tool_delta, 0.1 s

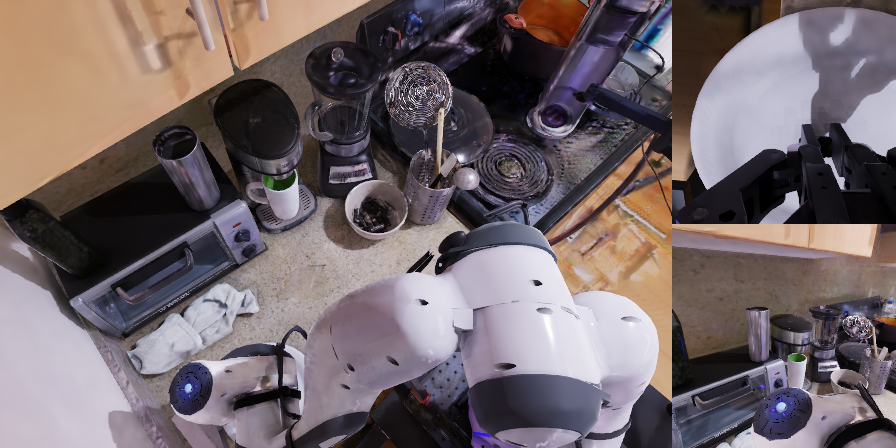R -159 972 77, 13 99 1, -71 9 70, 16. Camera 1006, 0 89 46, 100 0 0

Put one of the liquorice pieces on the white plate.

R501504505498498501484
